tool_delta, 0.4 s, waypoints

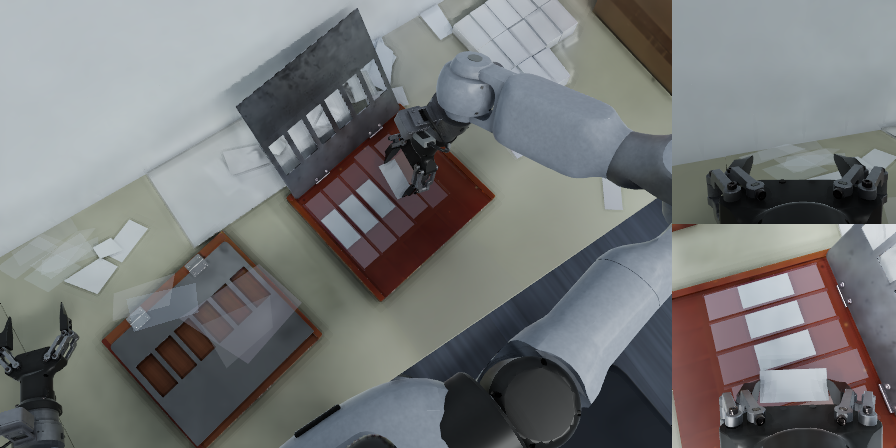R 114 1169 431, -31 94 -15, -43 0 90, 74. L -520 1127 169, -26 30 92, 96 -1 28, 90. Camera 1222, 0 96 28, 100 0 0

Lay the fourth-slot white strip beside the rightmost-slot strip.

R374435457492500521488
